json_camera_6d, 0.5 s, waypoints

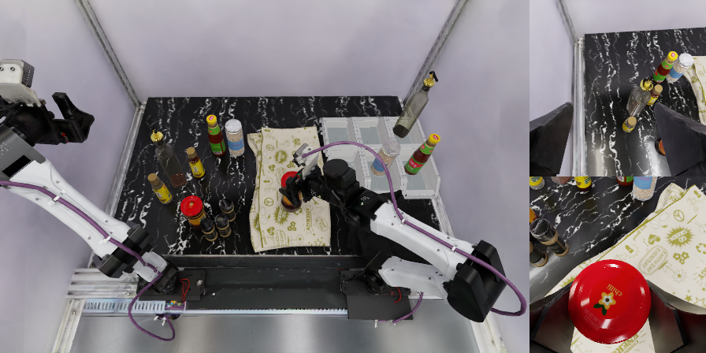R 72 17 865, -71 -31 63, 64 -65 41, 66. L -420 -130 638, 10 -66 74, 100 7 -7, 86. Camera 951, -1 -51 -86
{"right": {"position": [0.072, 0.017, 0.865], "rotation": [-0.281, -0.699, -0.657, 0.643, -0.646, 0.412], "gripper": 0.066}, "left": {"position": [-0.420, -0.130, 0.638], "rotation": [0.008, -0.744, -0.668, 0.995, 0.070, -0.066], "gripper": 0.086}}

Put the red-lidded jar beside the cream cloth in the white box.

{"right": {"position": [0.219, -0.134, 0.906], "rotation": [-0.165, -0.746, -0.646, 0.883, -0.404, 0.240], "gripper": 0.025}, "left": {"position": [-0.420, -0.130, 0.638], "rotation": [0.008, -0.745, -0.668, 0.995, 0.070, -0.066], "gripper": 0.086}}
